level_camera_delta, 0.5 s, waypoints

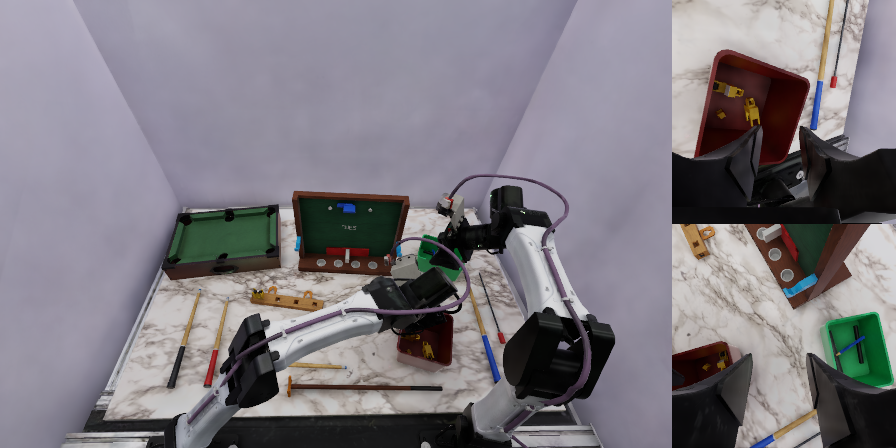R 264 617 483, -66 62 42, 53 0 85, 57. L 226 684 337, 44 75 49, 85 -53 5, 37. Camera 840, 1 73 68, 100 -1 0

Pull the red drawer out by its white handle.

R500500500500500500501 L442473557537498517501
